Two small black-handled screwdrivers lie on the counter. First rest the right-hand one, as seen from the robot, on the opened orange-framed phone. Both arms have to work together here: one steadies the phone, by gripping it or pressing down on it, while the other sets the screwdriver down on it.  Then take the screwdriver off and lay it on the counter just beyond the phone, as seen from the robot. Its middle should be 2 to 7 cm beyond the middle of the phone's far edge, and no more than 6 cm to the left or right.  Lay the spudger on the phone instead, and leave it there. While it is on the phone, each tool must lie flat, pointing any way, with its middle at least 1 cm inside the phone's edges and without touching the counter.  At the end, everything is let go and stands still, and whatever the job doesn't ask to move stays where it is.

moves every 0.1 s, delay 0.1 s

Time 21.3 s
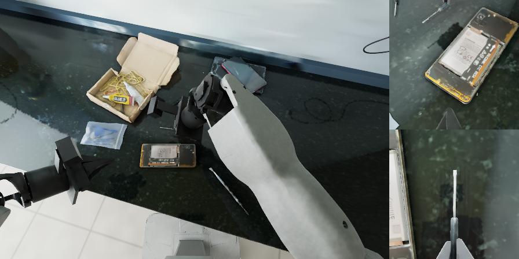C568 R487622300457590506512499599004e564592205 L451608273565561545557500418000e379563147

R497511505 L495497494
R499509505500502499497e487502496 L496498495
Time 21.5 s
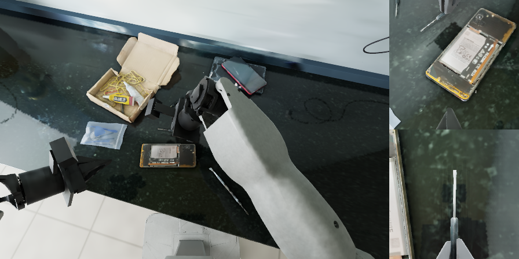C568 R485624300457590506513500599004e562592204 L450607272565561545557500418000e378562146

R500509503e486502494 L498499496
R498508502 L499501498
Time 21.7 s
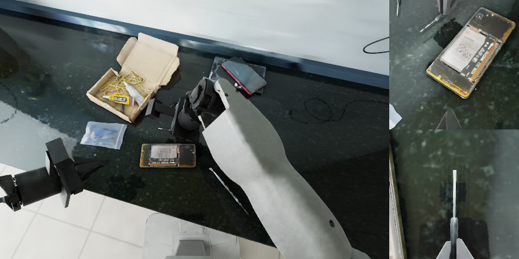C568 R485625301457590507514499599004e560592204 L449606271565561545557500418000e378562145

R500513498
R501512499
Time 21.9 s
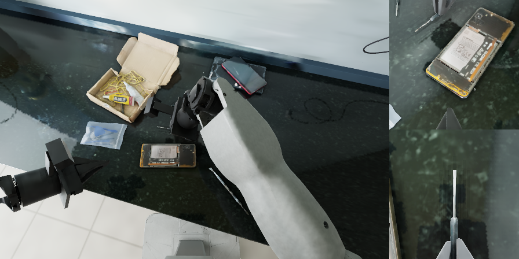C568 R484626302457590507515499599004e558593203 L449606271565561545557500418000e378561145

R501508500
R501505500e494501497
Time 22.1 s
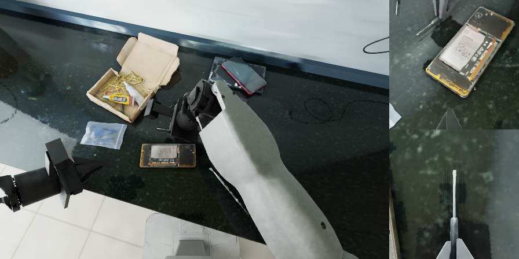C568 R484627301457590507514499599004e558593203 L449606271565561545557500418000e378561145

R502504501e495501497
R502505499
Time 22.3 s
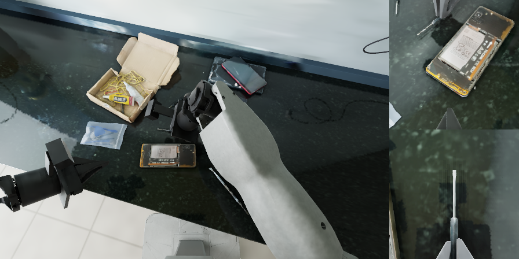C568 R484628301457590507514499599004e557593202 L449606271565561545557500418000e378561145

R500503499
R501503500
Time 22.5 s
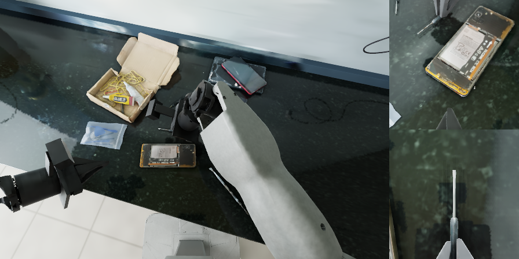C568 R484628301457590507515499599004e557593202 L449606271565561545557500418000e378561145

R501503500
R501502500
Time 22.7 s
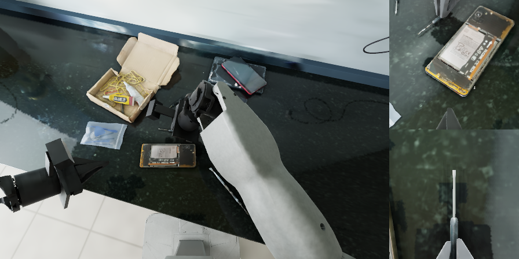C568 R485628301457590507515499599004e557593202 L449606271565561545557500418000e378561145

hold
hold
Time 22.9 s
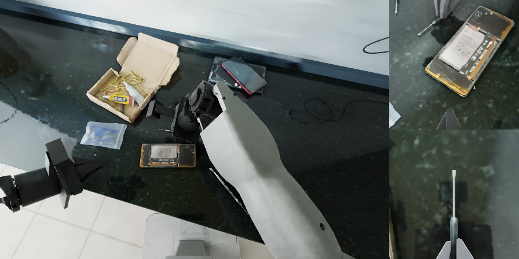C568 R485628301457590507515499599004e557593202 L449606271565561545557500418000e378561145

R500500500500500500519
R500500500500500500519
R500491500500500500515
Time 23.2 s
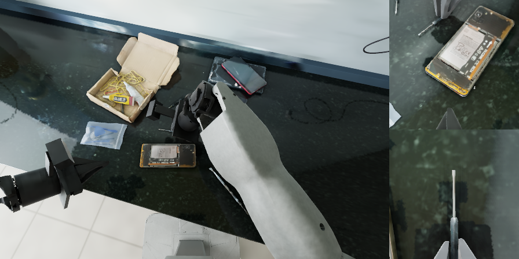C568 R485628301457590507515499599013e557593202 L449606271565561545557500418000e378561145

R500482500
R505467497501505500500
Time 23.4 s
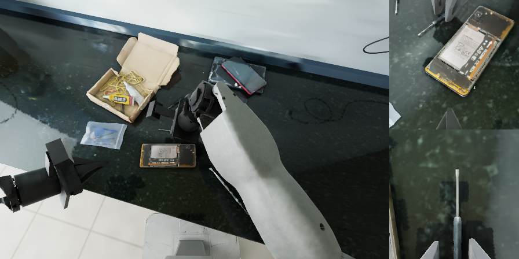C568 R485628300457590505514501599021e557593202 L449606271565561545557500418000e378561145

R508455493502509500500e501501490
R515464484502511501500e500502473
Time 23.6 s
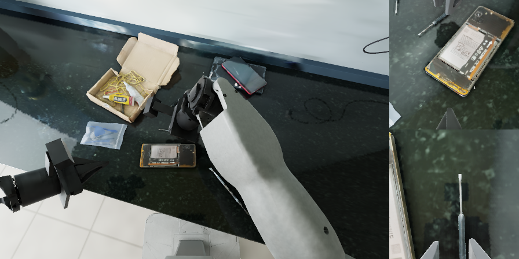C568 R485621300458590507518501598021e557593201 L449606271565561545557500418000e378561145

R521482475501513501500
R521495468499512501500
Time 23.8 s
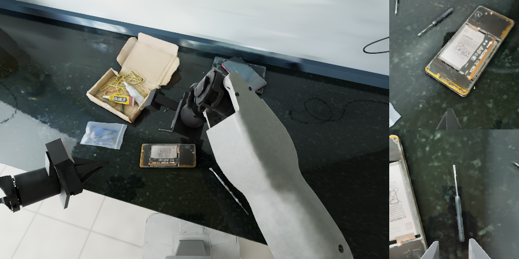C568 R489614298458590513527499596021e557593197 L449606271565561545557500418000e378561145

R520497467499512501500e491500449
R525496471500513500500e482498445
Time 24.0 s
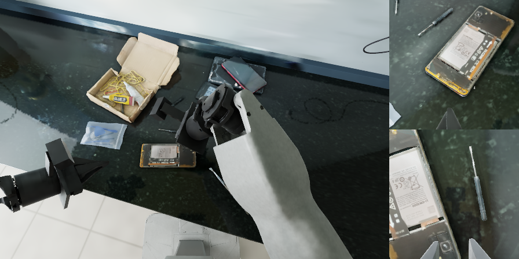C568 R493614291459590514534500594021e558594188 L449606271565561545557500418000e378561145

R524497471500513500500
R516495465500512502500
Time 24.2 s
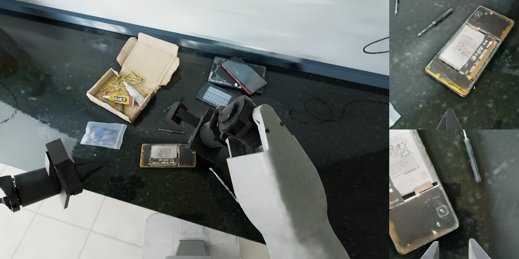C568 R500614287463591519543499590021e556593179 L449606271565561545557500418000e378561145

R521496467500513501500e473490442
R525497471500513500500e463487444
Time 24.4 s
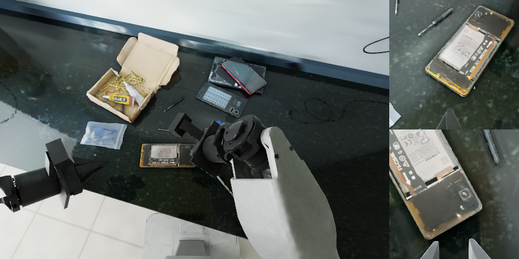C568 R503613280463591521550500587021e553592169 L449606271565561545557500418000e378561145

R521496469500514501500e458483444
R517494466500513502500
